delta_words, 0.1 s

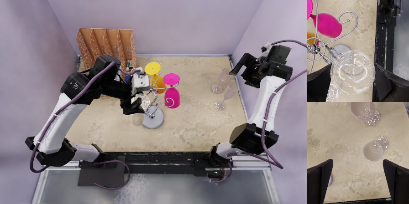R 413 651 500, -1 74 68, 87 34 -36, 88. L -45 568 317, 82 57 7, 8 2 -100, 70. Camera 951, 0 87 49, 100 0 0

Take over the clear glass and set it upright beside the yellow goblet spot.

R left 45 up 45 away 1 tipaway 11 cw 2 tipleft 22 open 1 L right 9 down 6 away 16 tipnear 1 tipleft 1 close 41
